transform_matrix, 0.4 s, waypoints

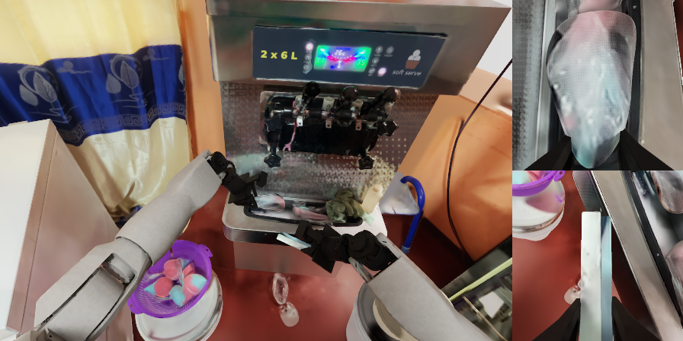R 519 -87 57, 46 47 -75, 86 -44 25, 25. L 695 60 37, -2 -58 -81, -99 11 -5, 32. Base. Camera 157 60 712, 72 0 -70, 0 -100 1
right matrix: 0.212 0.860 0.464 0.519 0.761 -0.443 0.474 -0.087 0.613 0.253 -0.749 0.057; gripper: 0.025
left matrix: -0.118 -0.993 -0.018 0.695 -0.805 0.106 -0.584 0.060 0.581 -0.054 -0.812 0.037; gripper: 0.032
base: 0.000 0.000 0.000

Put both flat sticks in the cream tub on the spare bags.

right matrix: 0.293 0.834 0.468 0.505 0.728 -0.512 0.456 -0.124 0.620 0.207 -0.757 0.051; gripper: 0.022
left matrix: -0.119 -0.993 -0.016 0.697 -0.805 0.106 -0.583 0.045 0.581 -0.057 -0.812 0.019; gripper: 0.029
